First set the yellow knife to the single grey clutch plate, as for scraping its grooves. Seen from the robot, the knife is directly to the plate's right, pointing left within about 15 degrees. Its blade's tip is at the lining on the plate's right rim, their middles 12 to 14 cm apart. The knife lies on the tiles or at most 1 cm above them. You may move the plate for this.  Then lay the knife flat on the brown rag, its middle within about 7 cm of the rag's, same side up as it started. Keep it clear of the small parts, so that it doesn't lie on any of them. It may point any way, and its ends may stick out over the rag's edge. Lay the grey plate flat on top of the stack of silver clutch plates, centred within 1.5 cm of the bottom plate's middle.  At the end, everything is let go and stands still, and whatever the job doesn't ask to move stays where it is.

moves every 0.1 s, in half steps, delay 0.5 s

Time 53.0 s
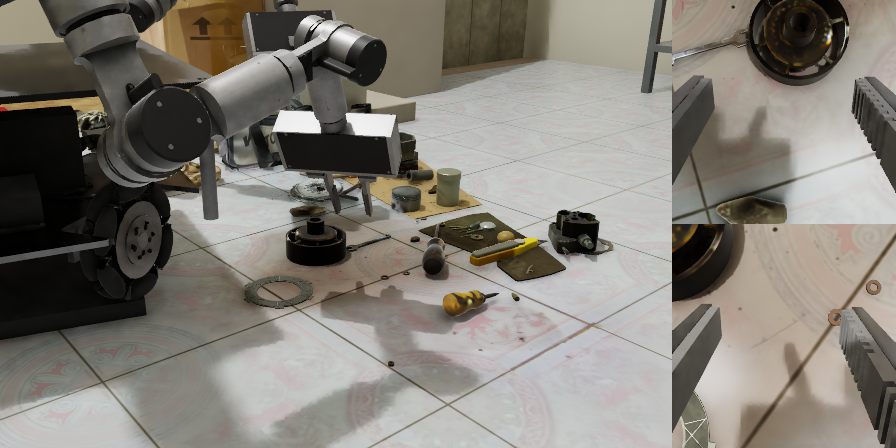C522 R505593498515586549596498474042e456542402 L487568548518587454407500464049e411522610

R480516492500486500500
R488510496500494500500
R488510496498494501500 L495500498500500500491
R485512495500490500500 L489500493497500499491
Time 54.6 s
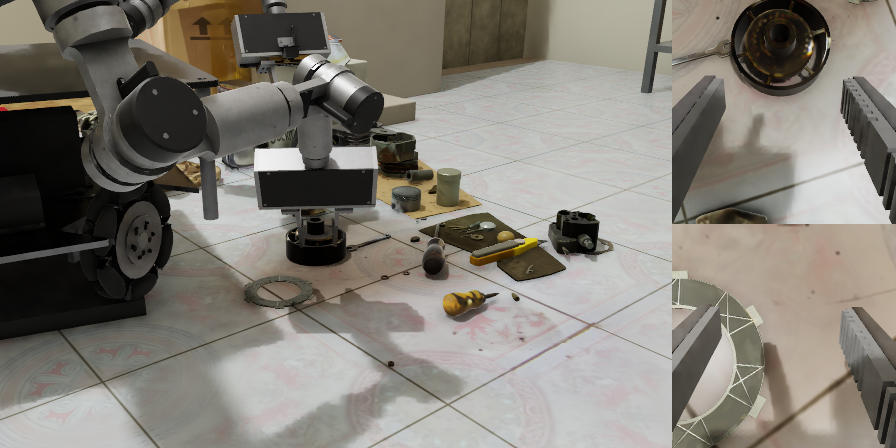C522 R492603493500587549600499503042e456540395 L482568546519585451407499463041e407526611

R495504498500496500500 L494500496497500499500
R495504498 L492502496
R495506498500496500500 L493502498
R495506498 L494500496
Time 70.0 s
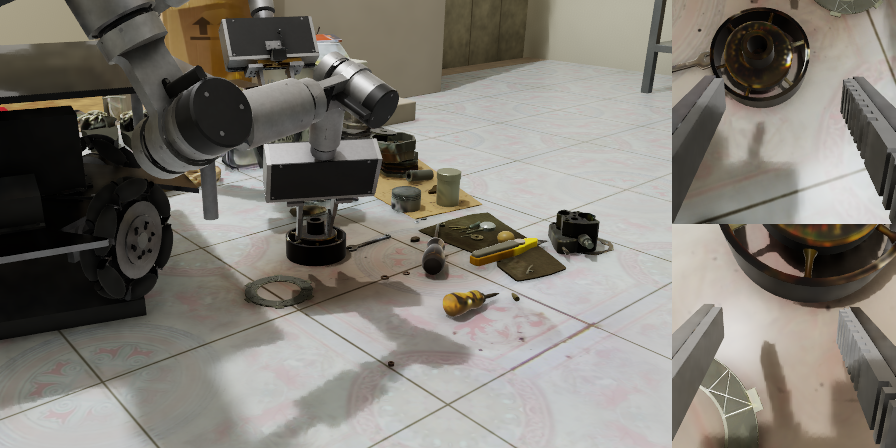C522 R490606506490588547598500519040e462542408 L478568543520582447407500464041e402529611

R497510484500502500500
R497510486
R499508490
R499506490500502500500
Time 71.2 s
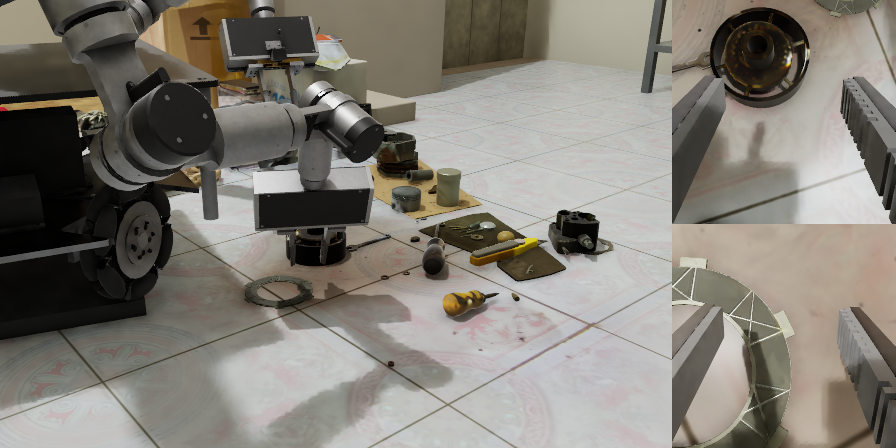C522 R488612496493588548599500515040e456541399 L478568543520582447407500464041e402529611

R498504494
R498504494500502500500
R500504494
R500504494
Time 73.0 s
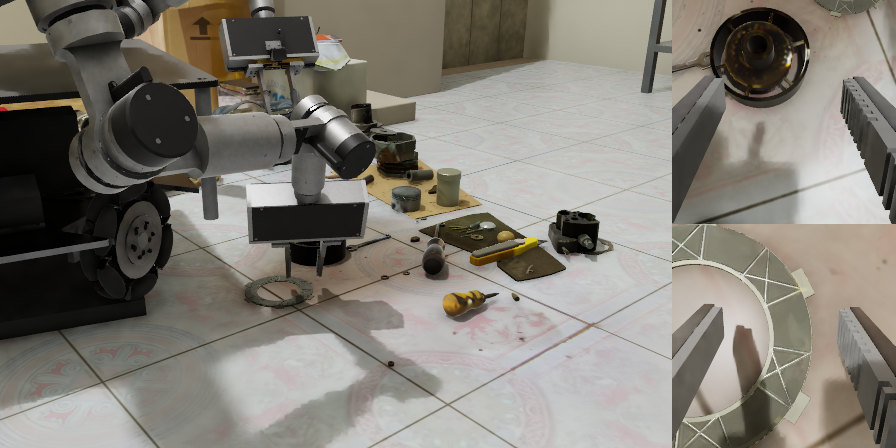C522 R487615491494587548599500513040e453541395 L478568543520582447407500464041e402529611

R500508500
R501506502
R503506501
R502506499
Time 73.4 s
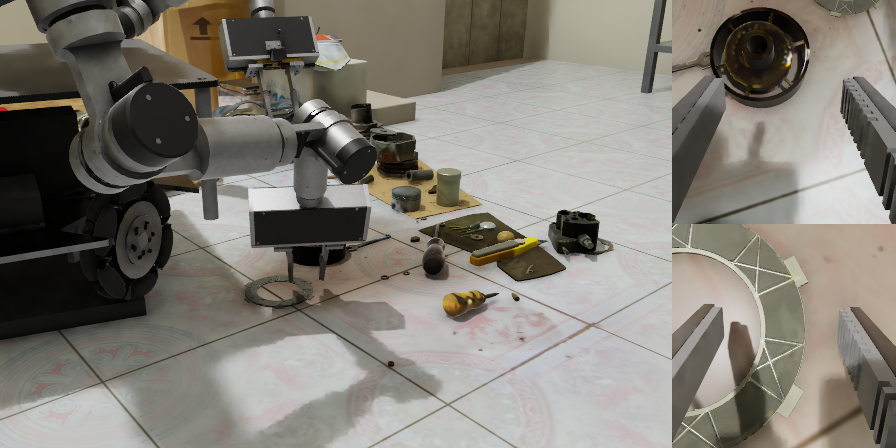C522 R488617491494588548599500512040e453541395 L478568543520582447407500464041e402529611

R500506500
R501506502
R501508502
R500506500
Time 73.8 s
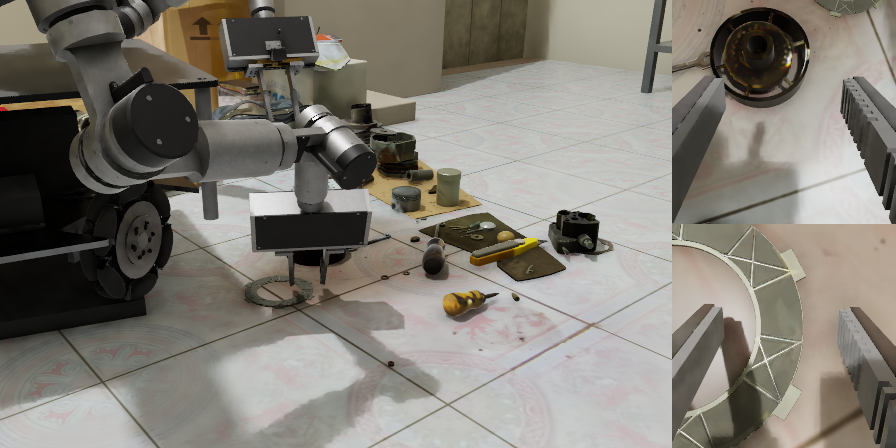C522 R488618491494588548599500512040e453541396 L478568543520582447407500464041e402529611

R500506500
R500506500
R500506500
R500506500
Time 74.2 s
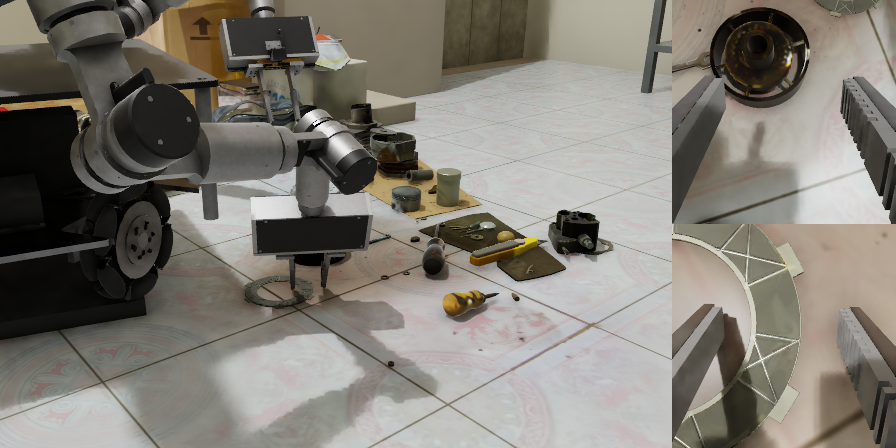C522 R488620491494588548599500512040e453541396 L478568543520582447407500464041e402529611

R500500500
R500500500
hold
hold
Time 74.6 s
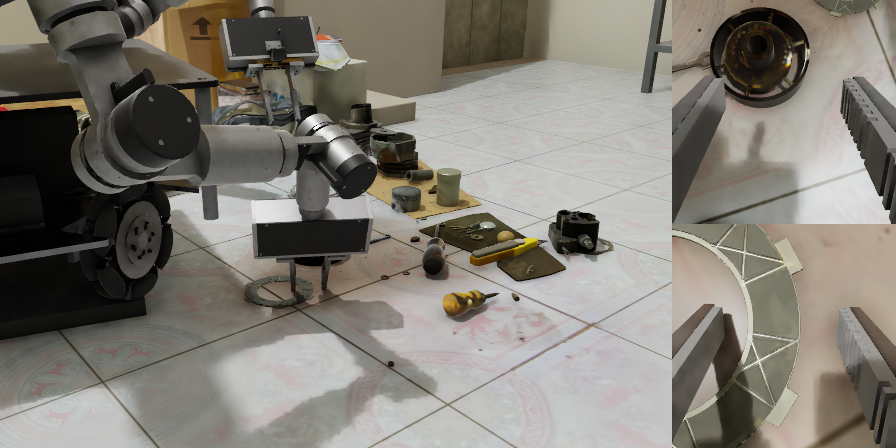C522 R488621491494587548599500512040e453541397 L478568543520582447407500464041e402529611

R500500500500500500460
R500500500500500500460
R499502498500500500471
R500500500500500500482
R500500500500500500483
R500500500500500500483
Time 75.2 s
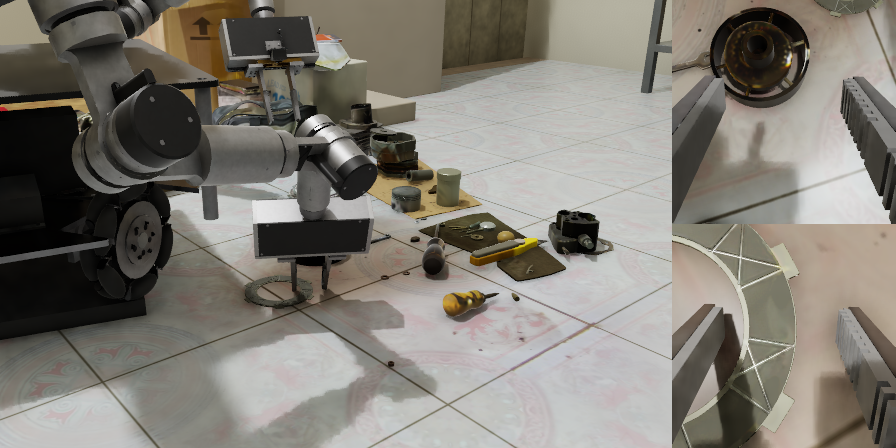C522 R489621491494587549599500512034e453541397 L478568543520582447407500464041e402529611

hold
R500502500
hold
hold
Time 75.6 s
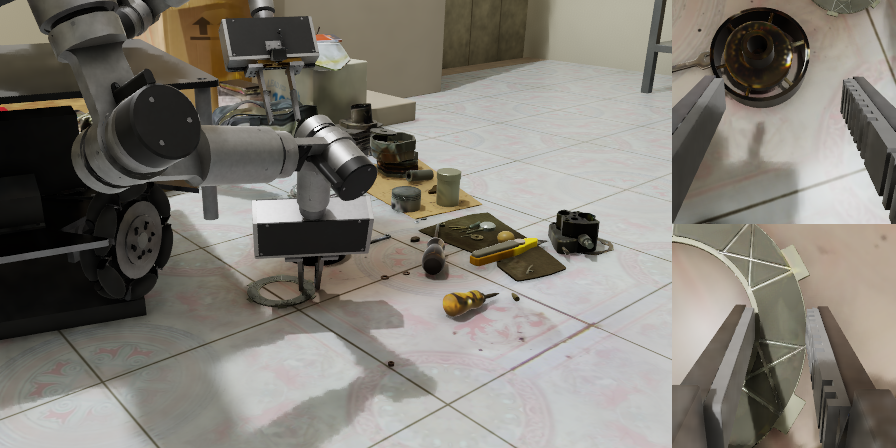C522 R489621492494587549599500512018e453541397 L478568543520582447407500464041e402529611

hold
hold
R500498500
R500496500
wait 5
R503454514
R505408526
R510396541502498499490
R511402549500496500490
R514414569499494498490
R518426585501492497490
R518432593502494499490
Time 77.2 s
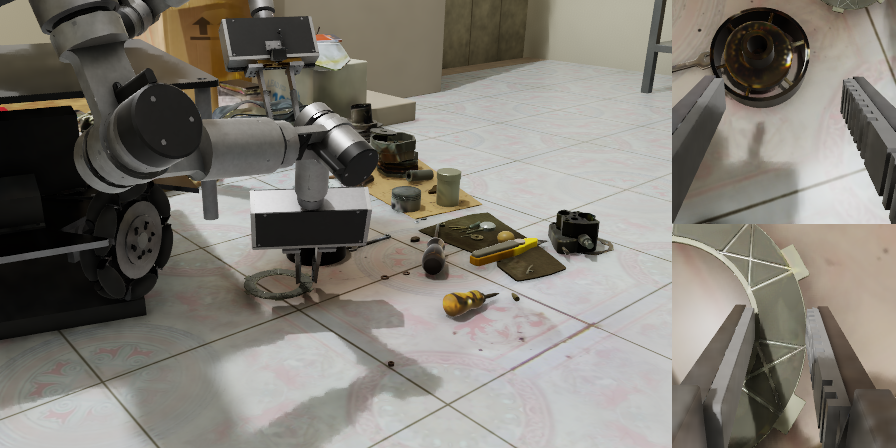C522 R488615493493587548599501512018e454541398 L478568543520582447407500464041e402529611

R519434595500494500490
R513454566
R507476538502496499490
R504488524
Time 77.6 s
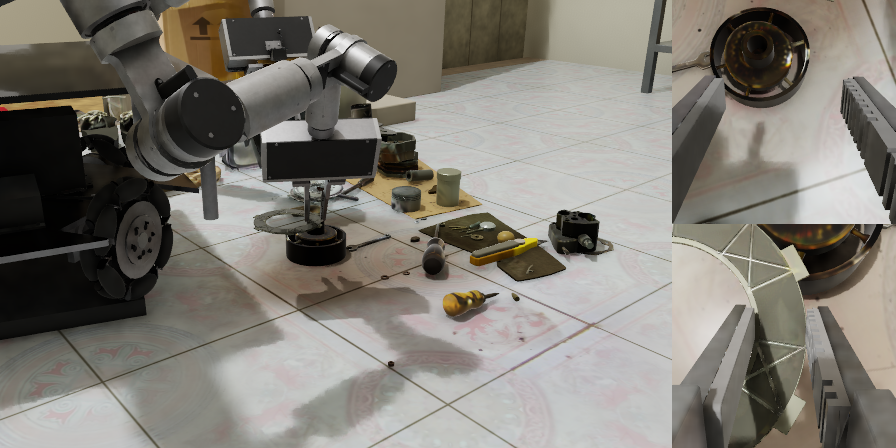C522 R491595506493587548599500515018e463541408 L478568543520582447407500464041e402529611

R505484526
R505484526500498500490
R503486527
R502486525500496500490
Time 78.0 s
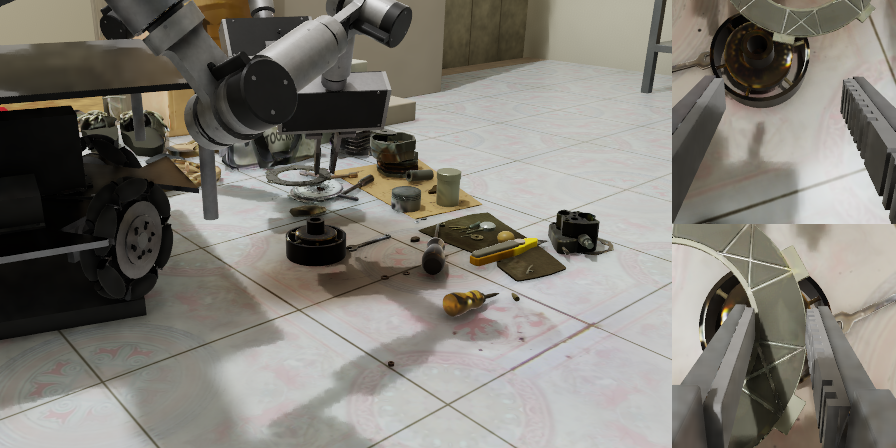C522 R494584521491587548598500519018e472539425 L478568543520582447407500464041e402529611

R504486524
R503490516
R502494518500496500490
R504496524500494500490
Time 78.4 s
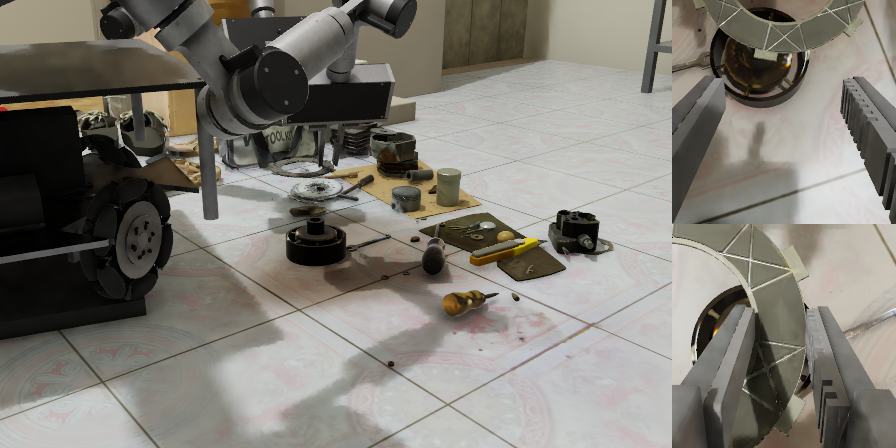C522 R495581526490587548598500520018e474537429 L478568543520582447407500464041e402529611

R505496526500494500490
R504496524500494500490
R504496522502494499490
R503496520
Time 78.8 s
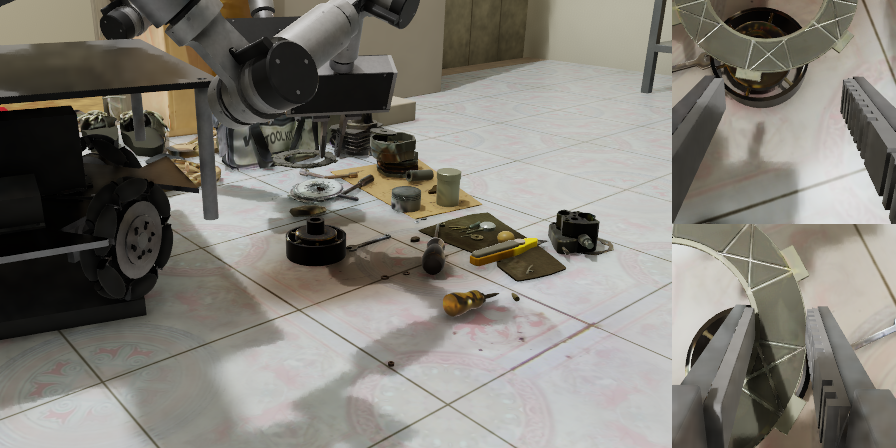C522 R496579531489587548598500522018e476536434 L478568543520582447407500464041e402529611

R502496518500496500490
R502496516
R503496516500496500490
R503498514
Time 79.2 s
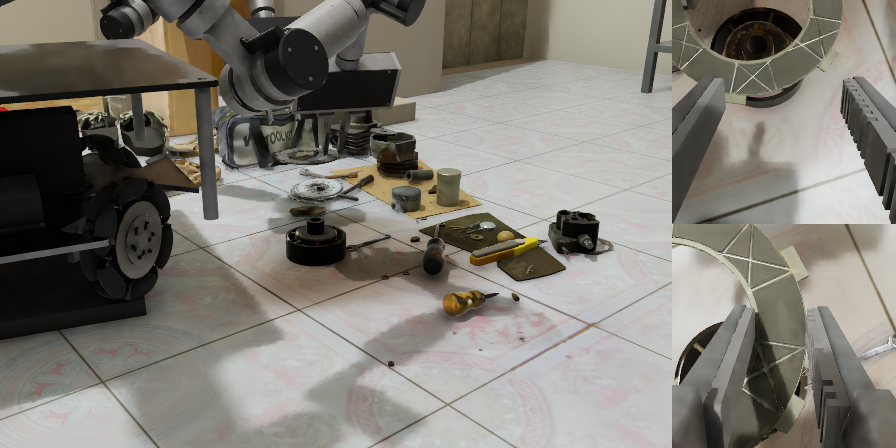C522 R497579535487588547597500526018e479533439 L478568543520582447407500464041e402529611

R502498512501496502490
R501498510
R501496510
R501498508502498499490
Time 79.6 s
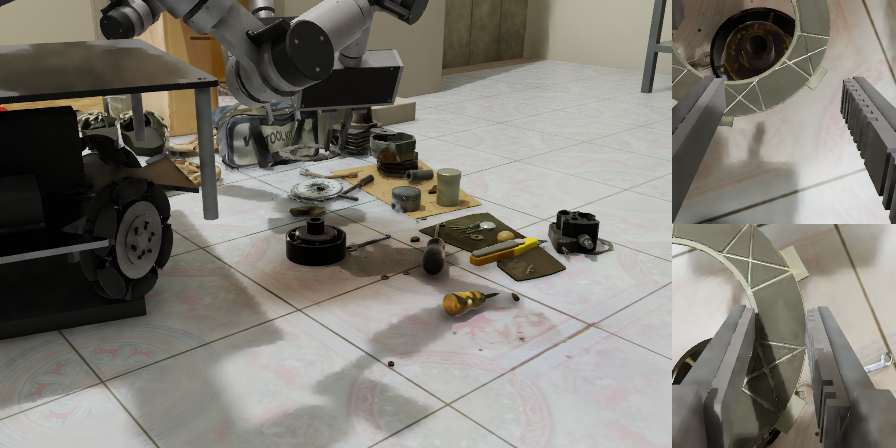C522 R498579538486588546596500529018e480532442 L478568543520582447407500464041e402529611

R501500508
R501500508500498500490
R501498508
R501498508500498500490
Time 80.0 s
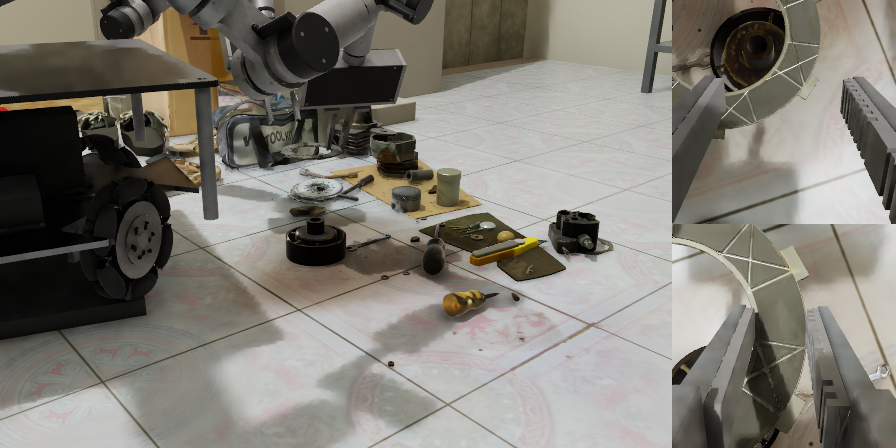C522 R498578541484587546595501531018e481530444 L478568543520582447407500464041e402529611

R501500508
R501498508500496500490
R501498508
R501498508
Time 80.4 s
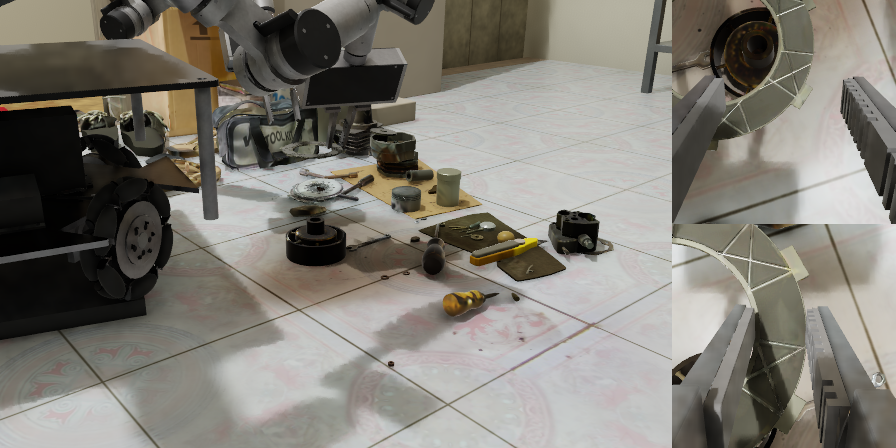C522 R499578542484587546595500532018e482529446 L478568543520582447407500464041e402529611

R501500508
R501500508500498500490
hold
hold
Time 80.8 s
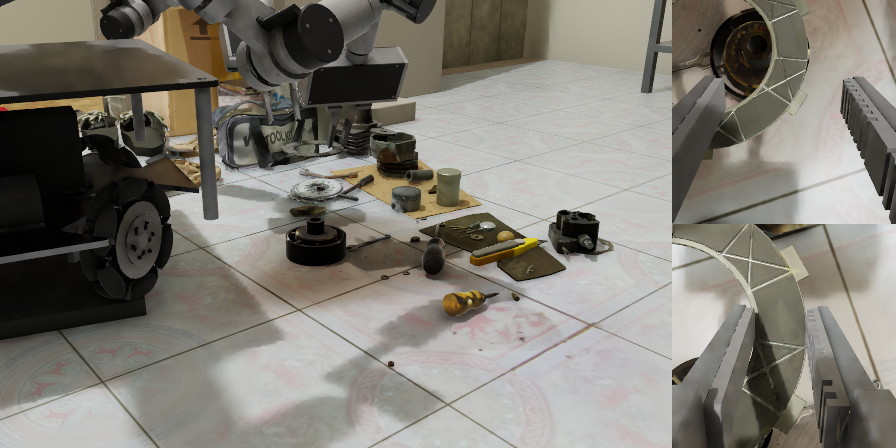C522 R499578544483587546594500534018e482528447 L478568543520582447407500464041e402529611

hold
hold
L504516488
L507530478
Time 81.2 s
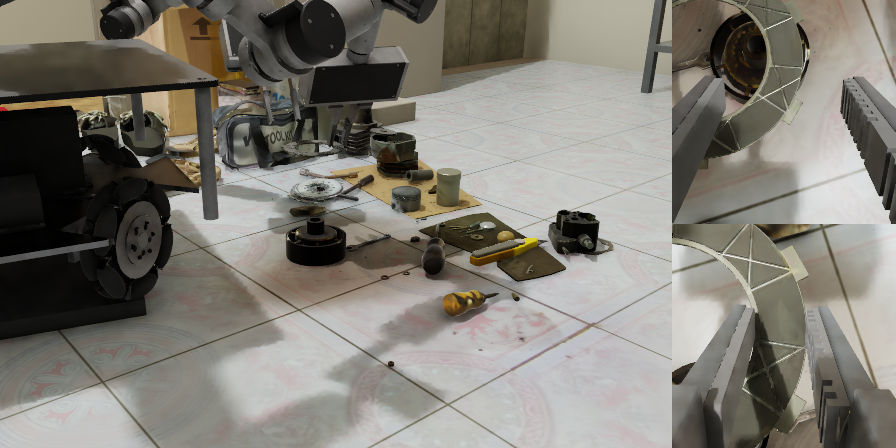C522 R499578545483587545594501535018e483527449 L478568543520582447407500464041e402529611

L507530478
L507524483
L505518485
L504514488
L502512489e494510479
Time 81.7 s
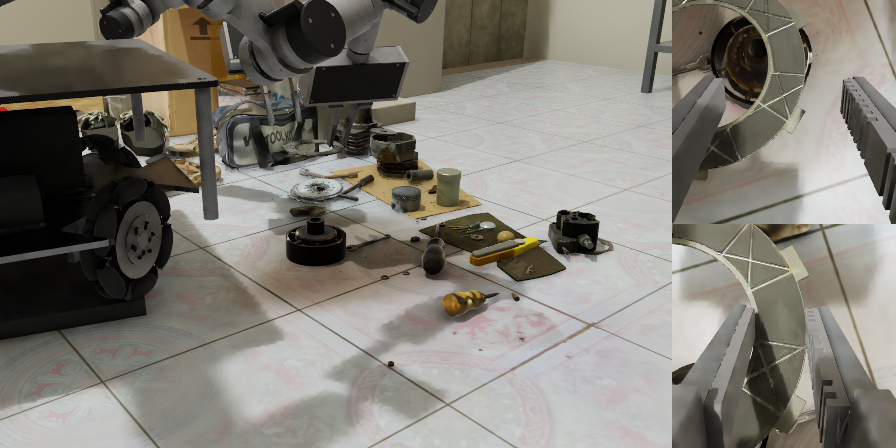C522 R499578545482587545594501535018e483527449 L479570541521582447407500463041e402529610

L503510490e493510479
L502510493
L501506496
L501506496
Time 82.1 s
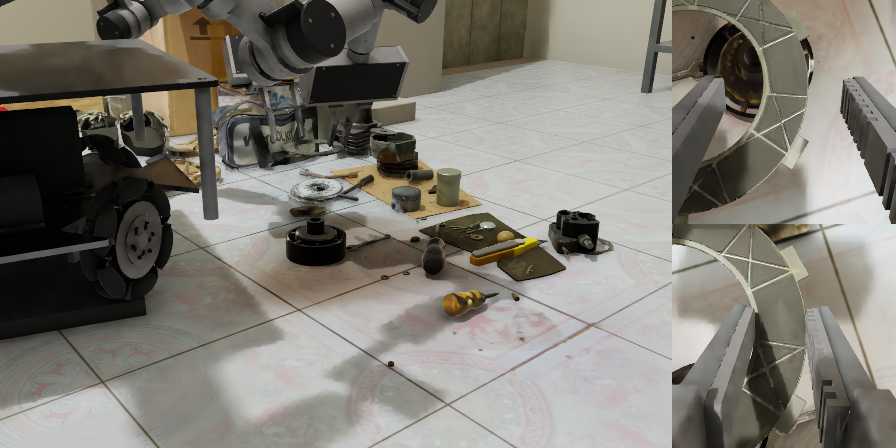C522 R499578545482587545594501535018e483527449 L480575538521582447407500463041e402530607

L502508495
L502506495
L501502497497500499460
L499502498497500499460
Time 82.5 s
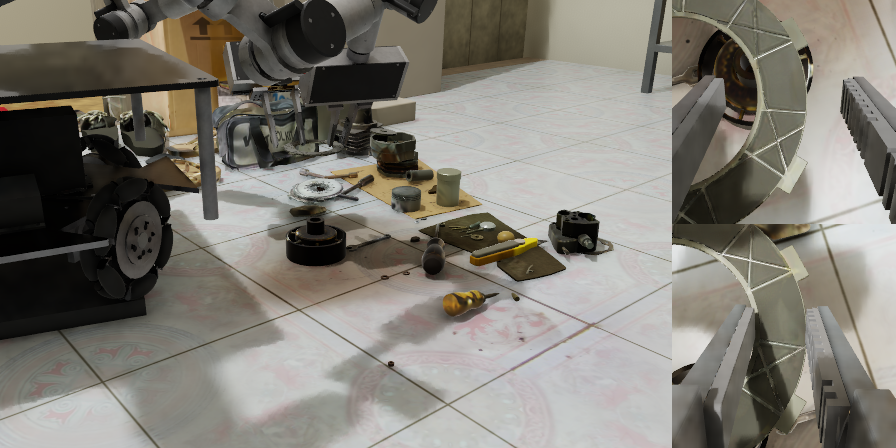C522 R499578545482587545594501535018e483527449 L480577536520582447407500464041e401532604

L497502499500500500470
L500500500500500500482
L500500500500500500482
L500500500500500500482
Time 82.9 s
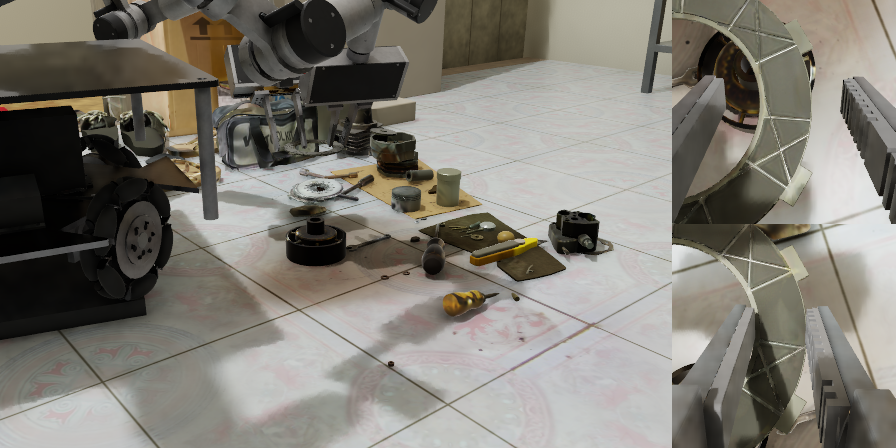C522 R499578545482587545594501535018e483527449 L481578535521582447407500464036e401532603

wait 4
R500500500500500500523
R500500500500500500523
R502500499500500500517
hold
hold
hold
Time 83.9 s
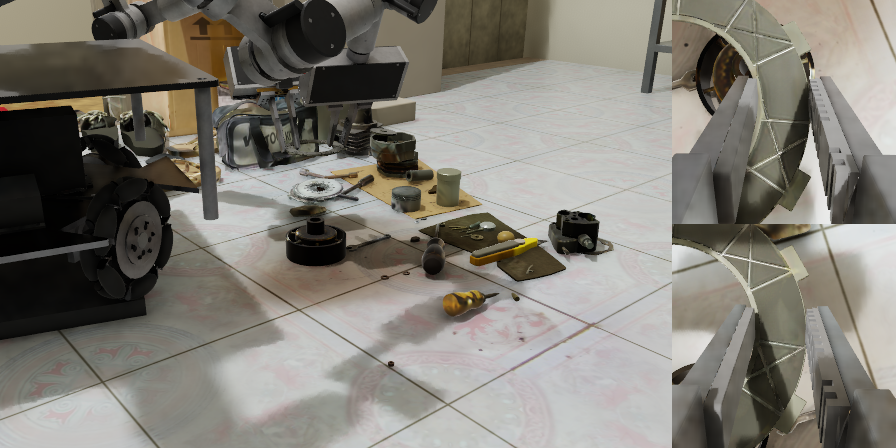C522 R499578545482587545594501535021e483527449 L481578535521582446407500463019e401532603

hold
R502490493 L499502504
R504478488 L498502505
R504476488 L498502505
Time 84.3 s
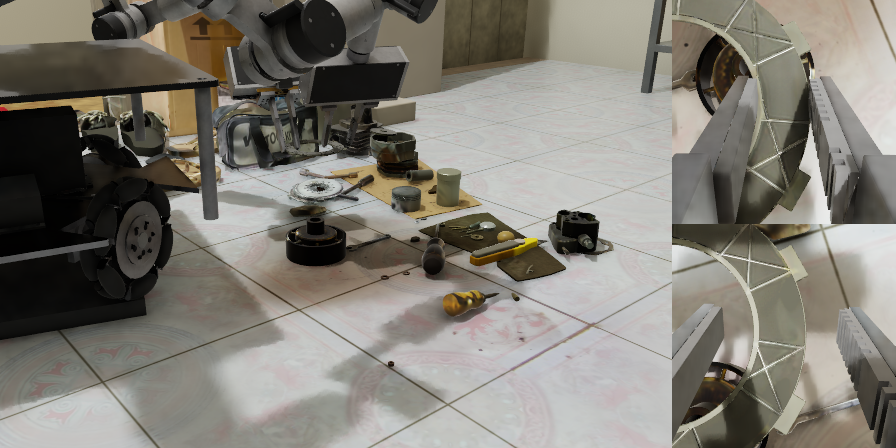C522 R499578545482587545594501535040e483527449 L481578535521582446407500463019e401532603

R506476487 L498502507
R505476485 L496500508
R505476485 L496502508
R506476487 L498502505
R506476487 L498502505
R506476487 L498502507
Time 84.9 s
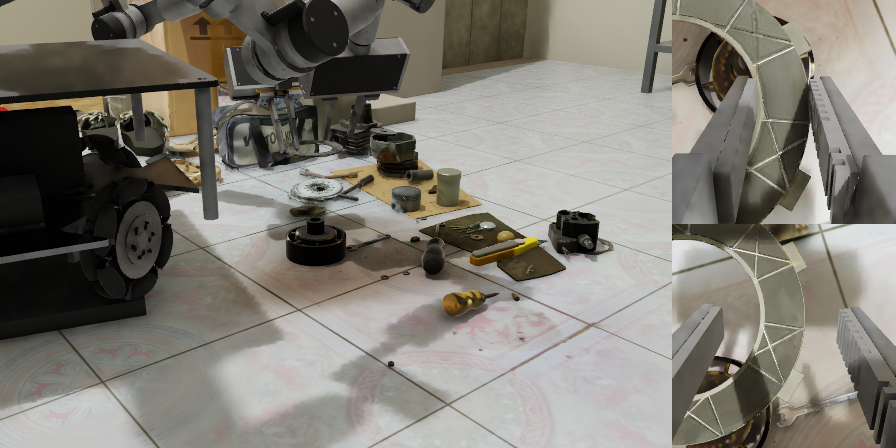C522 R499574544482587546593500536040e484527448 L480579536521582446407500464019e400532604

R506476487 L498502507
R505476485 L498502507
R505474485 L498502507
R506474487 L498502507
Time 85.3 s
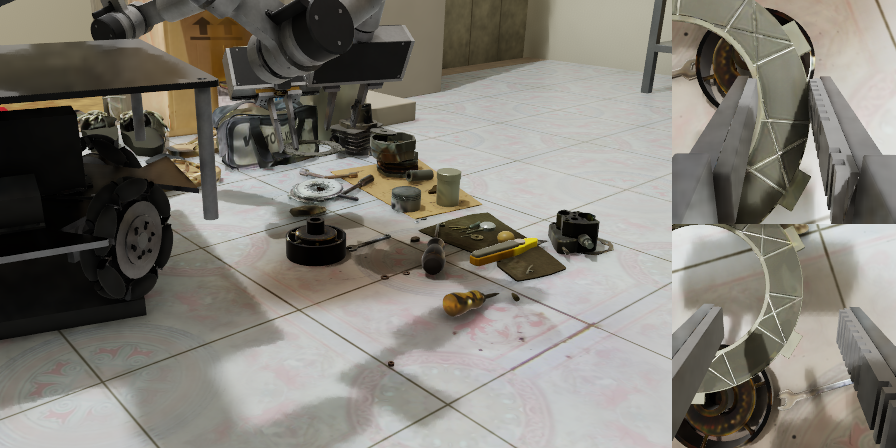C522 R501569541482587546593500536040e486526447 L480579537521582446407500464019e400532605

R506476487 L498502507
R506476487 L498502505
R506476487 L498502505
R504486492 L497506516
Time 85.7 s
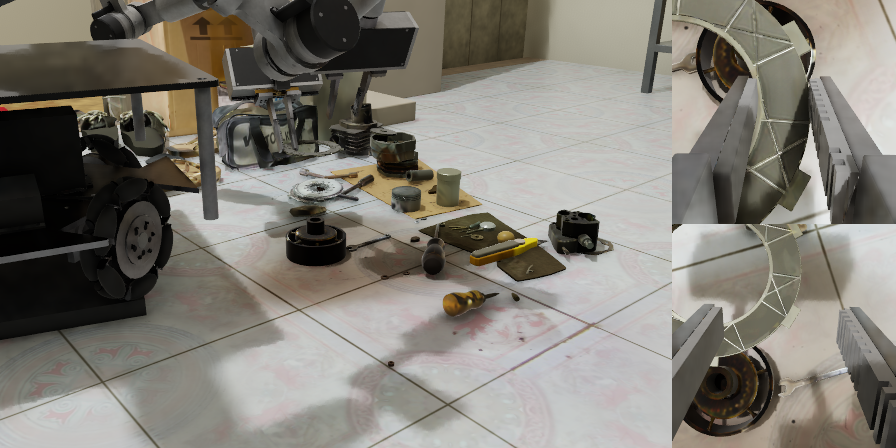C522 R502564538482587546593500536040e487525446 L479580539521582446407500464019e399533605

R501494496 L498508524
L499510526e491502505
R501498497 L499510526
R502498499 L499510526
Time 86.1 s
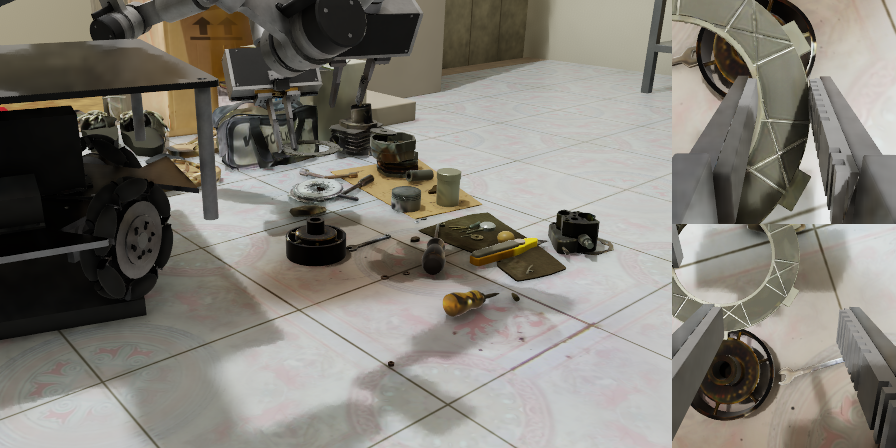C522 R503559535482587546593500536040e489524445 L479580540521582446407500464019e398533606

R502498499 L497510527
R501498497e491504505 L497508527
R499498498e491504505 L499508528
L501510527
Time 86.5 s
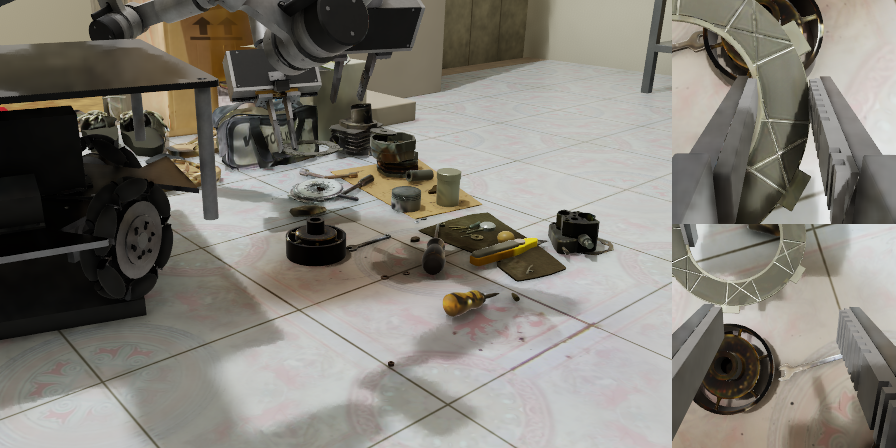C522 R503557535482587546593500536040e490523445 L479581545521582446407500464019e397533608

L501510525
L499510526
L499510528
L499510528
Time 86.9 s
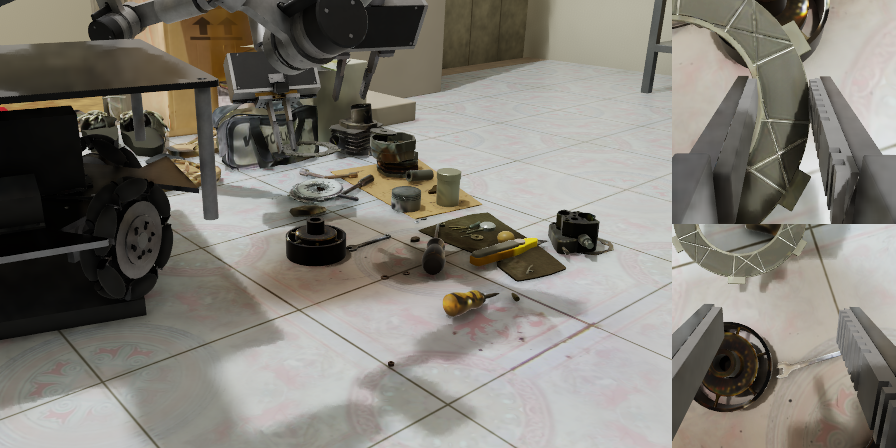C522 R504556534483587546594500535040e490523445 L478583550521582446407500464019e395533611

L501510527
L501510525
L501508525
L499508526
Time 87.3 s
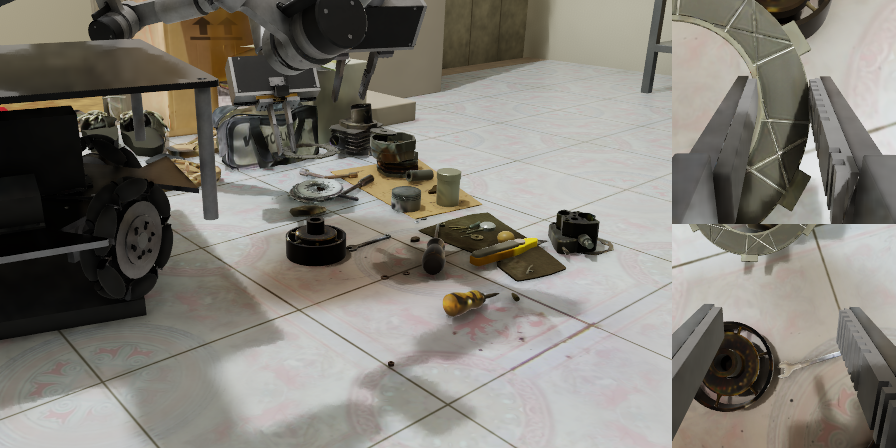C522 R504556534482587546594500535040e490524445 L478586556521582446407500464019e394533614

L499510528
L499510528
L501510527
L501510527
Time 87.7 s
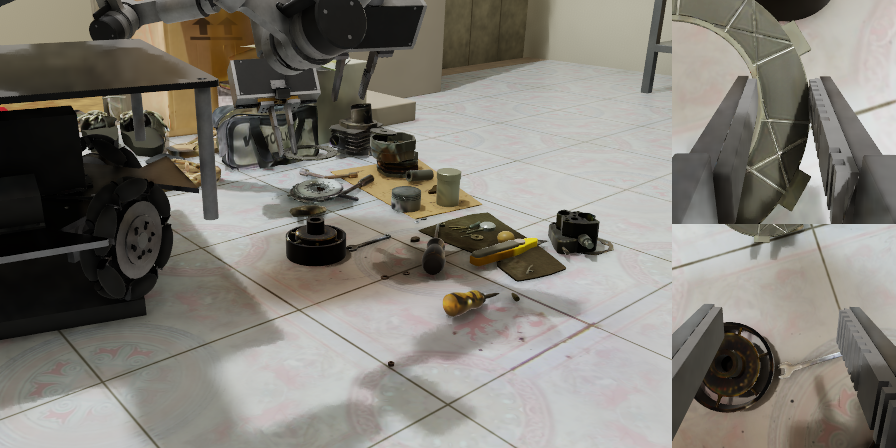C522 R504556534482587546594500535040e489524445 L478588561521582446407500464019e393532616

L501508525
Re491504505 L501508525
Re492504507 L499510526
L499510526
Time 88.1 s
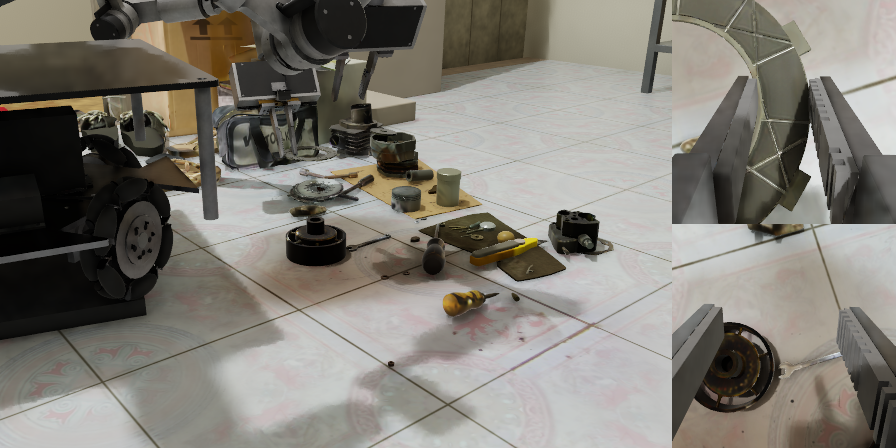C522 R504556534482587546594501535040e489524445 L478590567520582446407500464019e392531619

L499510528
L501508527
L501508527
L501510525
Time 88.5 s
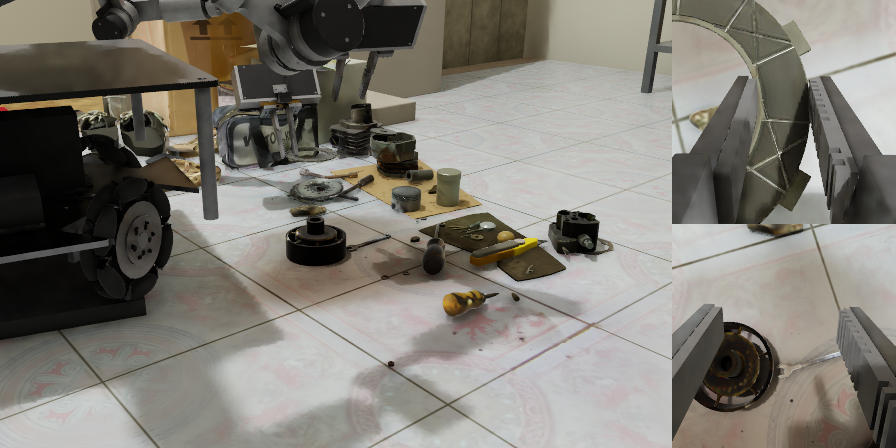C522 R504556534482587546594500535040e489524446 L478592572520582446407500464018e391530621

L501510527
L501508525
L500508523
L500508523
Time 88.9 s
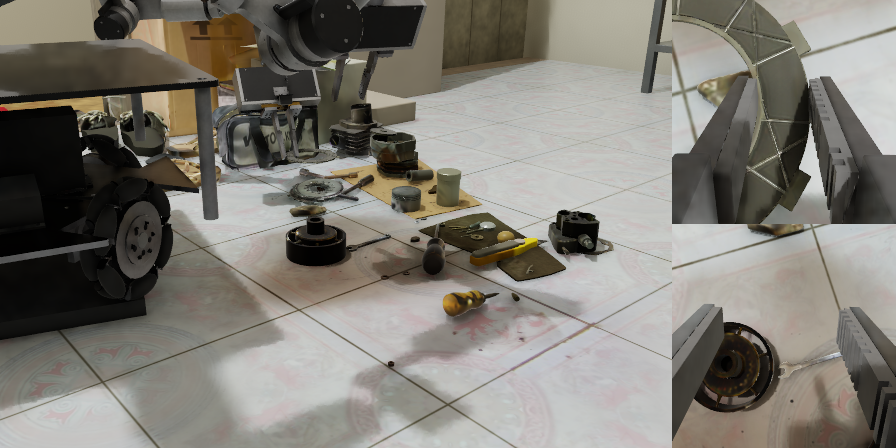C522 R504556534482587546594500535040e489524446 L477594578520582446407499464018e391529623

L500508523
L501506521
L500506517
L499506515
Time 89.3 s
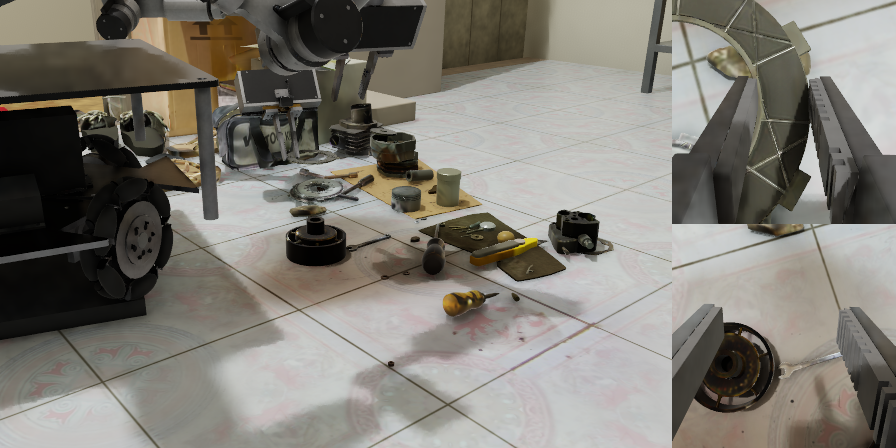C522 R504556534482587546594500535040e488524446 L477596583520582446407499464018e391528624

L501506515
L500504513
L500502513
L500502511
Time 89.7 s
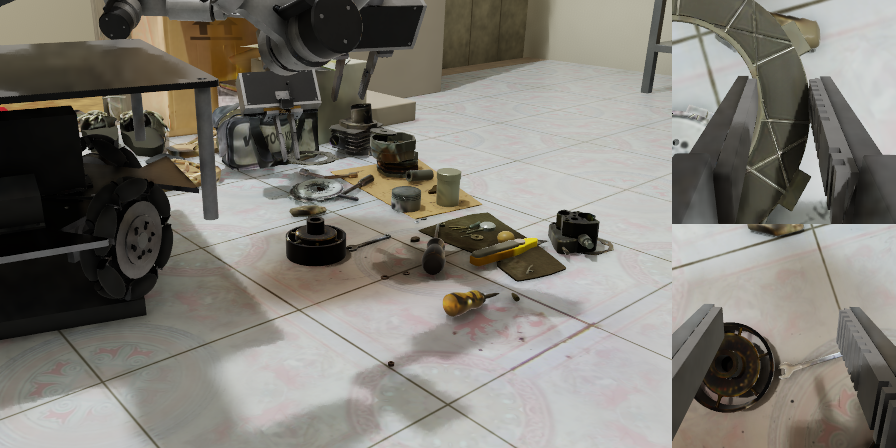C522 R504556534482587546594500535040e488524446 L477598588520582446407499464018e391527626

L501504508
L501504508
L501502508
L500502506
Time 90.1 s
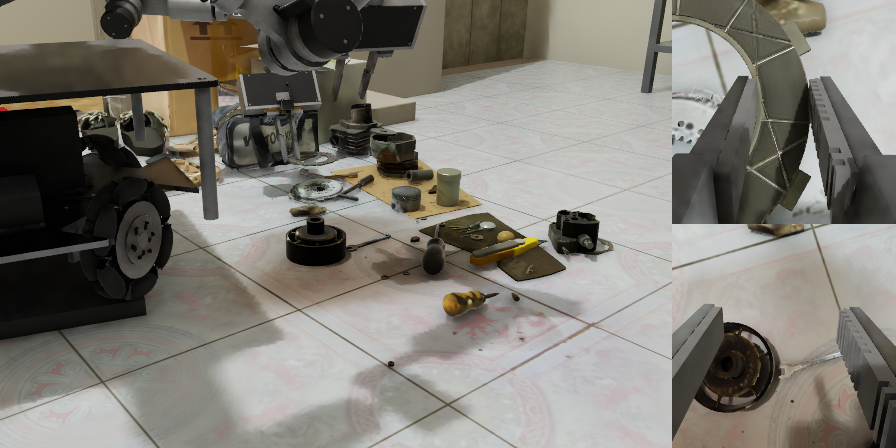C522 R504556534482587546594500535040e488524446 L477599591520582446407499464018e392527627

L500502506
Re491504505 L500502506
Re491504505 L501502508
L500502506
